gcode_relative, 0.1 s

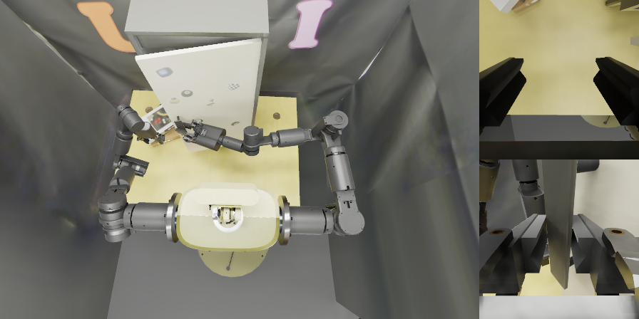R 381 225 521, 37 89 -26, 92 -38 0, 20. L 400 417 304, 3 0 -100, 0 -100 0, 61. Camera -47 -27 1421, 31 -1 -95, 2 -100 1

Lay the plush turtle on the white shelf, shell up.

T1 G91 G1 X5.8 Y1.3 Z-0.2 A0.0 B0.0 C-1.0 S16.2
T2 G91 G1 X0.0 Y0.0 Z0.0 A0.0 B0.0 C0.0 S61.9
